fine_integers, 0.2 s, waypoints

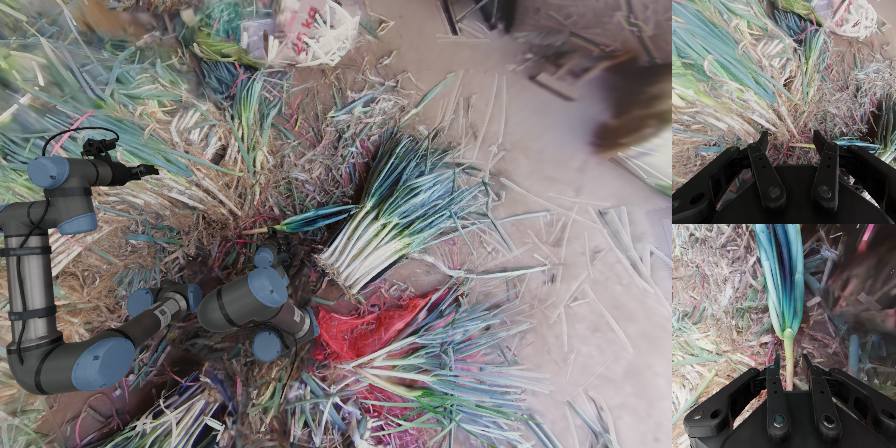R 438 -92 169, 44 18 -88, -78 -40 -48, 34. L 464 287 624, 38 4 -93, 49 -86 16, 68. Camera 309 -455 1489, 20 7 -98, 29 -96 -1
43841,-9165,16904,-23055,14246,-4023,3444,46372,28655,62354,29096,8137,5869,6762

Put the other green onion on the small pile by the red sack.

43722,-7699,15910,-23373,13544,-3769,3402,46372,28655,62354,29098,8137,5863,6801
